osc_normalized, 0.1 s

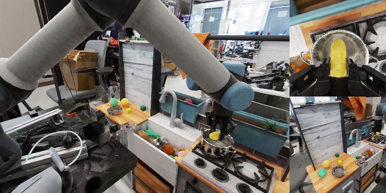R 691 -314 112, 0 1 -100, -22 -98 -1, 29. Camera 108 -489 504, 63 68 -38, 73 -68 0

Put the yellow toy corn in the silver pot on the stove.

[0.001, 0.001, -0.045, 0.000, 0.000, 0.000, 0.99]
